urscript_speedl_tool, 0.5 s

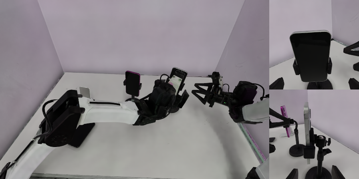R 290 449 531, -85 3 53, 53 -1 85, 48. L 177 417 510, 48 10 87, 85 20 -49, 95. Camera 645, 1 65 76, 100 -1 0

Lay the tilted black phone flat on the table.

speedl(in_tool([-0.001, -0.003, 0.000, 0.00, 0.00, 0.01]), a=5) # right
rq_move(126) # right
speedl(in_tool([0.001, 0.000, -0.001, 0.00, 0.02, -0.01]), a=5) # left
rq_move(0) # left
